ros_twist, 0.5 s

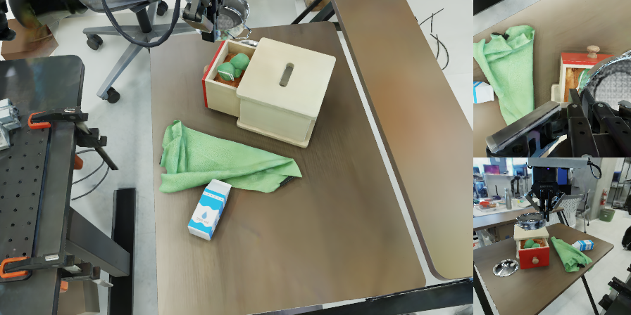R 598 205 209, -3 -2 -100, 36 93 -3, 8. Camera 613 -237 624, 3 46 -89, 100 -6 0

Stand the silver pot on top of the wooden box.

twist: {linear: {x: 0.159, y: -0.095, z: -0.083}, angular: {x: -0.01, y: 0.00, z: -0.42}}
gripper: {position: 0.000}
